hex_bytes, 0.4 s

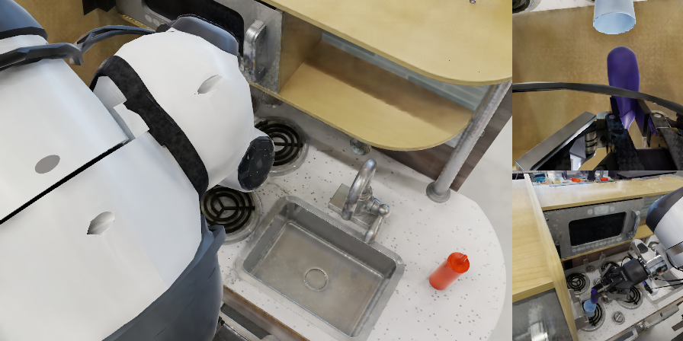R -216 732 546, -64 50 58, -67 0 -74, 21. Camera 911, 0 86 51, 100 0 0

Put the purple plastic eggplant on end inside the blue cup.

7DF8118947F3808801FFF
